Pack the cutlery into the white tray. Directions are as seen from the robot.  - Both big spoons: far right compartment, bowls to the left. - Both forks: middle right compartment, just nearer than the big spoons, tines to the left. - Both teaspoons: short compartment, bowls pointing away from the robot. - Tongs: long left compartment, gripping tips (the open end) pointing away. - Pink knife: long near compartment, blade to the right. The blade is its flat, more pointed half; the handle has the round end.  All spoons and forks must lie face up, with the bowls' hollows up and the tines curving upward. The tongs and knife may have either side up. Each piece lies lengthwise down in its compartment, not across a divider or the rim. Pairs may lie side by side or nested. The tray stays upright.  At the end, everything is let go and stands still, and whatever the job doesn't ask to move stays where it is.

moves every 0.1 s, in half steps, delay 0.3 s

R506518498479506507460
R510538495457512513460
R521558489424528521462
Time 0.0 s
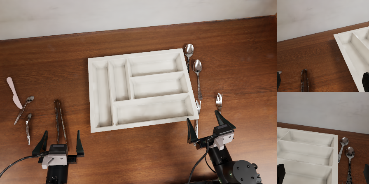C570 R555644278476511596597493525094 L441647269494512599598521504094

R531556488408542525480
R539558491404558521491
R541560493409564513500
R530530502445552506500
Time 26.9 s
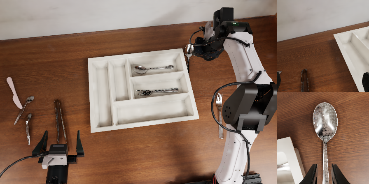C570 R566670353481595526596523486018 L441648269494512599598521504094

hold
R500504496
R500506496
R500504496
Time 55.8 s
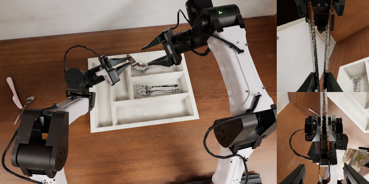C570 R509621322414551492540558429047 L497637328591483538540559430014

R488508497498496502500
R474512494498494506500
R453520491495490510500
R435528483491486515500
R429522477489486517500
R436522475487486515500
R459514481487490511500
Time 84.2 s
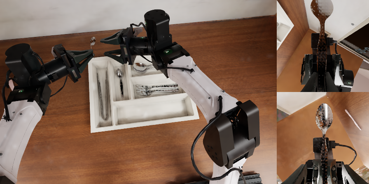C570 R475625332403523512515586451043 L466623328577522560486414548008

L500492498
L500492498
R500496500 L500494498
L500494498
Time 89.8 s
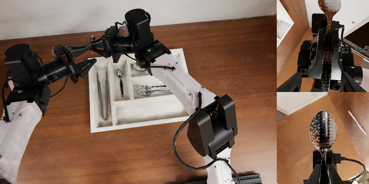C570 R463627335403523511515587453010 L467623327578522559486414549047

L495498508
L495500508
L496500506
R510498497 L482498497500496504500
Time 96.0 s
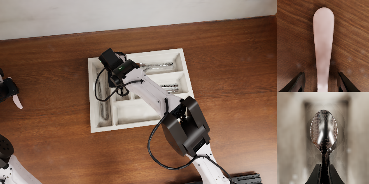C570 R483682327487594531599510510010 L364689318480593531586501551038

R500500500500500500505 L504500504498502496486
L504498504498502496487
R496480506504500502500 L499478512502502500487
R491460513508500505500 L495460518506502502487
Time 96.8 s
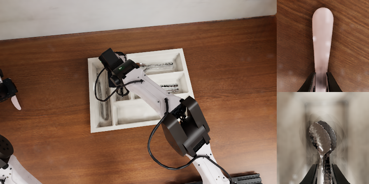C570 R483682327487594531599510510017 L364688317480594529586502552013

R469286514490512616526 L621310525588472470490
R471296506481506629526 L658326528606470452490
R469326486469484628513 L703354525608482422490
R462346465461466622500 L729372517604496399490
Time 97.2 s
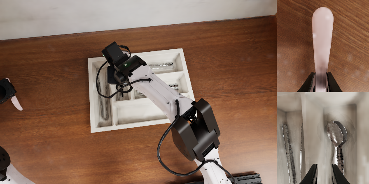C570 R480668327465589531594534507024 L370676314482590540581491557013

R461354457462448606500 L738376511589518382490
R469350452465440590500 L742372503575538375490
R481382459473446564500 L741372497557562376490
R490418469479456543500 L742378487539580380490
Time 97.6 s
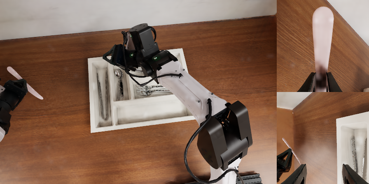C570 R475643333417550525552585505043 L397657318496554584565438543013

R501458480484472521500 L726392482516590395490
R507474492489484511500 L710422479492598411490
R510478503498492506500 L668450480479586434490
R511478509502496506500 L631448485477572454490
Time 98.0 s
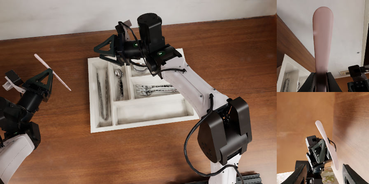C570 R470628328402520500520598503043 L432636320539505592527404494013

R511482513 L581446494486548473490
R511486513 L550450498495532486490
R509488513 L528462500499518492490
R505492508 L520466501502512496490
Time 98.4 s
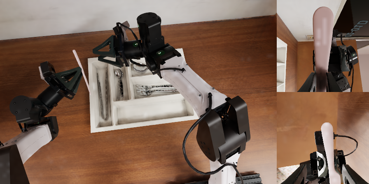C570 R470626326402517494517598500043 L457631317571491569491400496013

R502494502 L516466503506510498490
L514466503510508501490
L512466505510506503490
L512466505510506503490
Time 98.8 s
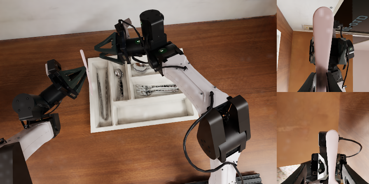C570 R472625328401516495516599500043 L460630316576490564486401502013

L510470503508504503490
L508478501506504500490
L504484498
L502488498
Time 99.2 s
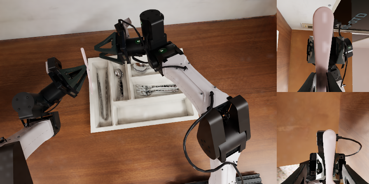C570 R472625328401516494516599501043 L461628317577489562486401500013

L500490498
L500492498
L500492498
L500492500
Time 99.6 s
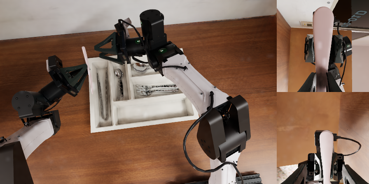C570 R472625328401516494516599501043 L462627317578489561485401500013

L500494500
L500494500
hold
hold
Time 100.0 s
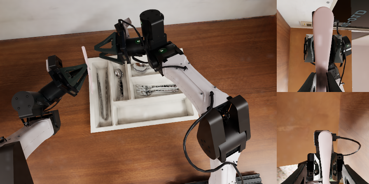C570 R472625328401516494516599501043 L462626317578488561486401499013

hold
hold
hold
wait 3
R486502499498498498500
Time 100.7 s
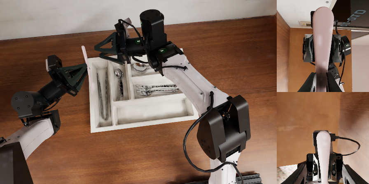C570 R472625328401516494516599501043 L462626317579488561486401499013

R472504496
R448508492498494498500
R431516489496492498500
R423520482496490498500
R429520479494492498500
R457514487494496498500
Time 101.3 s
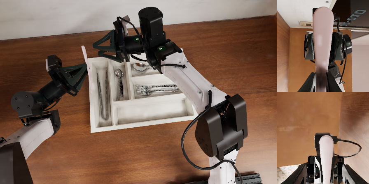C570 R470624329401515494515599502043 L462626317579488561486401499013

R476508492494500496500
R486506497494500498500
R486504495
R486506495
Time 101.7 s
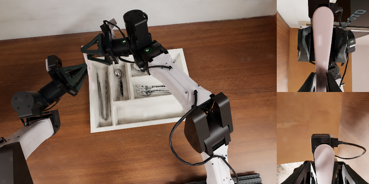C570 R461626327402515489515599503043 L462626317579488561486401499013

R486508495
R488506495
R490504495
R494502496
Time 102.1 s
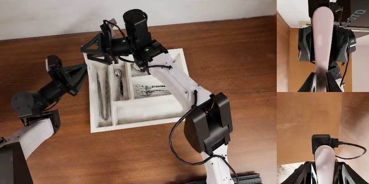C570 R460626327402515489515599502043 L462626317579488561486401499013

hold
hold
hold
R500500500500500498460
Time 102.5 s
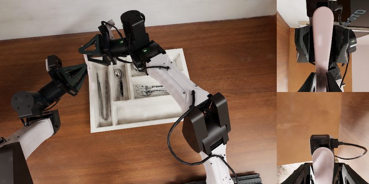C570 R459627327402516489516599501043 L462626317579488561486401499013

R500500500500500498460
R500498500502500500480
R500500500502500500480
R500502500502500500480
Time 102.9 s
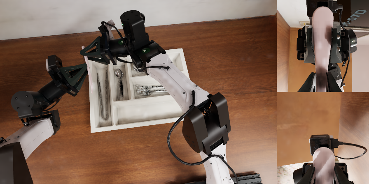C570 R459627327402516489516599500020 L462626317579488561485401499013

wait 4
L498502500502498502537
L498502500500498502537
L500502500500498500526
hold
L500506500
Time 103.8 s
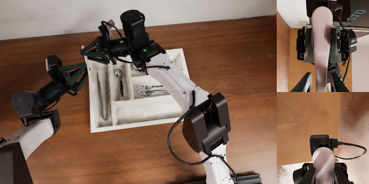C570 R459627327402516489517599500020 L462626317578488561486401498035

L500506498
L500506498
L500506498
L500506498
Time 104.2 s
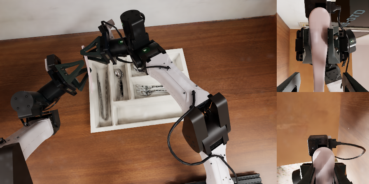C570 R459627327402517489517599501020 L462625317578487561486401497049

R510500499 L487508489496496500500
R518500499 L473510480496492500500
R538504495506502496490 L450514466490480497500
R557502492517504493490 L427516459488468497500
R568504477537506487490 L420520464478454498500
R578490474559508482490 L426522473472446502500
R585494462584502470490 L428526471465438514510
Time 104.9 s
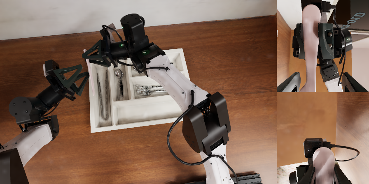C570 R460633325403519488520598498020 L459627313575489565485401501049

R587512456599494459490 L422530468460434525510
R590534454608478448490 L417538454455434543505
R591548456611466438490 L414544442450440555500
R591556456609448432490 L413544426443450566500
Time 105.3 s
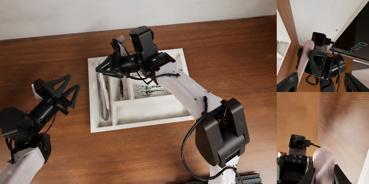C570 R471641317407536493535593515020 L450633306556509583480405524056

R594558455606434425490 L409532421439462574500
R588558450596412423490 L414520412436476578500
R588560446586398422490 L417520404432488579500
R586554454571392429490 L432514413439498568500
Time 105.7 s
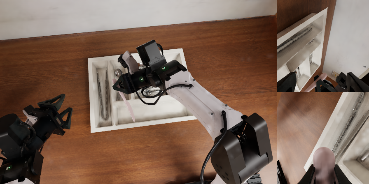C570 R485653307425567499554562557020 L441645291526555580489420559058

R583550458559390434490 L439506425448504558500
R568532471544406447490 L453498456467506542500
R558526478531420456490 L466498477478506528500
R541512489518446471490 L478498494489504517500
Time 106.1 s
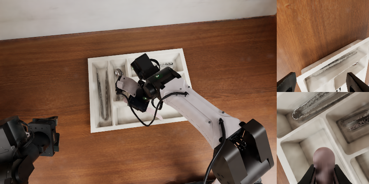C570 R497666296459591495531519593020 L433651272500586551507450586058

R531506492511466481490 L488498501493502510500
R518502495505482488490 L492498503496502506500
R513500493503490492490 L496498506
R511498493500494496490 L496498506
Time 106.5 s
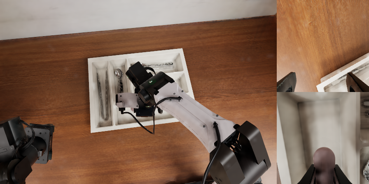C570 R504670292479598498495501600020 L428651267488590541515461591058

R509498493 L498498506
R509498493 L498500504
R509498493
R506496494
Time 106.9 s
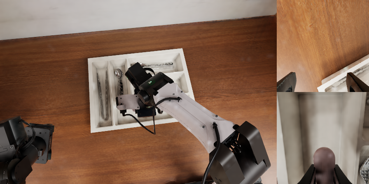C570 R505670293482598499489499599020 L428651268487590541516462591058

R504496496
R502494498
R502494500
R502494500
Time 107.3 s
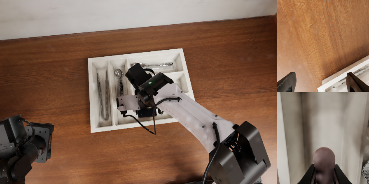C570 R505670292483599498488500599020 L427651268486591540517462591058

R500494502
R500494502
R500492502
R500492502
R500494502
R500496502
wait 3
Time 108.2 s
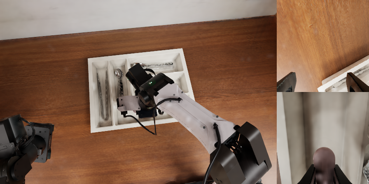C570 R505670291483599498488500599020 L427651268486591540517463591058

R498504500500502500490
R496508496
R496526494498504500490
R494542494
R492556495
R494568496
R496572494496504498490
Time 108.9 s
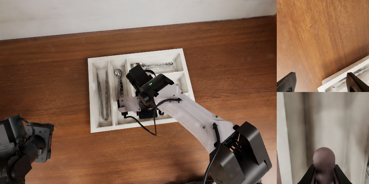C570 R506672291483599498488500599020 L427651268486591540517463591058

R497576490494502496490
R499564488490502493490
R499548488492502493490
R497534492494502496490
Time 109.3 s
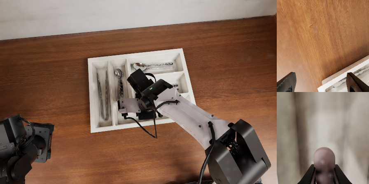C570 R505678292481598501489496599020 L427651268486591540517463591058

R497530492494502496490
R497530492494502496490
R497530492494502496490
R498524494
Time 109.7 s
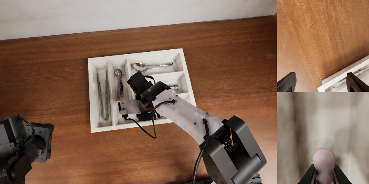C570 R505681291482598500489498599020 L427651268486591540517463591058

R500514496
R500506500
hold
hold
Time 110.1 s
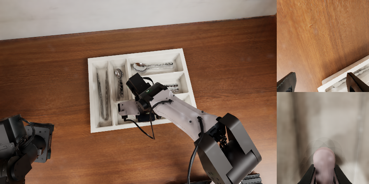C570 R505684290483599498490500599020 L427651268486591540517463591058

hold
hold
hold
R498500500500500500514
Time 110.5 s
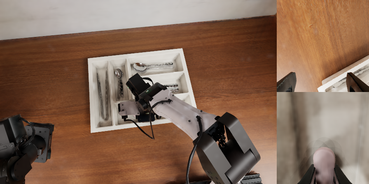C570 R505685290484599498490501600020 L427651268486591540517463591058

R498500500500500500514
R500500500500500500511
hold
hold
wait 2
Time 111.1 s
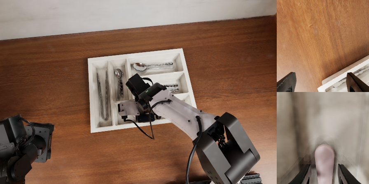C570 R505685290484599498490501600033 L427651268486591540517463591058

hold
R493482514504500502500
R488466523508500507500
R500434528508504505500
R514406527506510502500
R559386518510530505500
R599370517520550507500
R654380501525576508527
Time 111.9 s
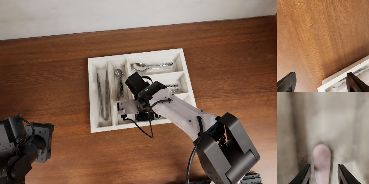C570 R505683291484599498490500600033 L427651268486591540517463591058

R688408482526590506527
R705430471524600504512
R705436473528604504500
R703436473530604504500
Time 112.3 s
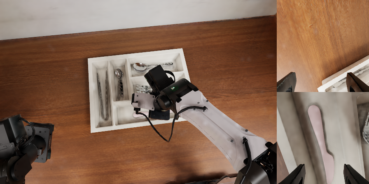C570 R522666290483598509517494598053 L427651268486591540517463591058

R701438468528602502500
R669450470522586502500
R635462470518568499500
R582480476510542499500
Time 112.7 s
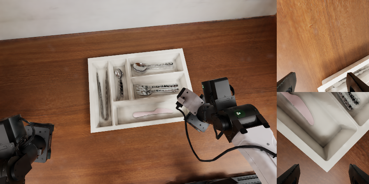C570 R556655285492595532566482572059 L427651268486591540517463591058

R543490481504524500500
R519496485500510500500
R511498487500506500500
R507498488
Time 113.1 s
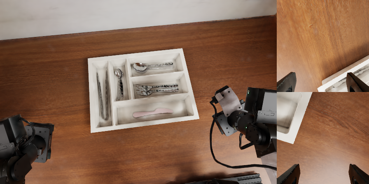C570 R576649283505591541587476544059 L427651268486591540517463591058

R507498488
R507498488
R507498488
R505496490
R502496494
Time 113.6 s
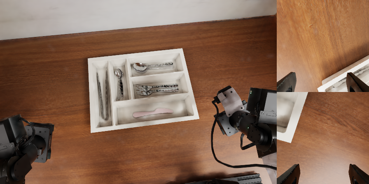C570 R577649282506591541588476541059 L427651268486591540517463591058

hold
hold
hold
hold
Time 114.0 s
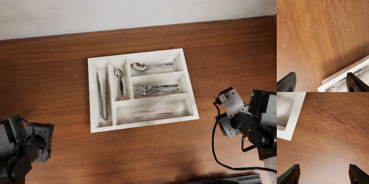C570 R578649281506591542588476540059 L427651268486591540517463591058

hold
hold
hold
hold
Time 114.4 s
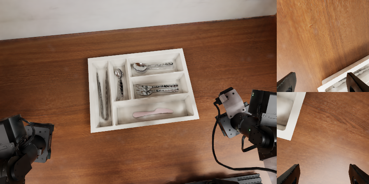C570 R578649281506591542588476540059 L427651268486591540517463591058

hold
hold
hold
hold
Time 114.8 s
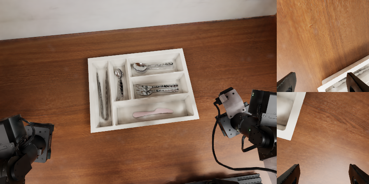C570 R578649281506591541588476540059 L427651268486591540517463591058

hold
hold
hold
hold
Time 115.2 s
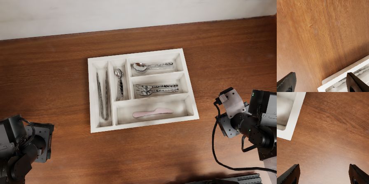C570 R578649281506591541588476540059 L427651268486591540517463591058

done
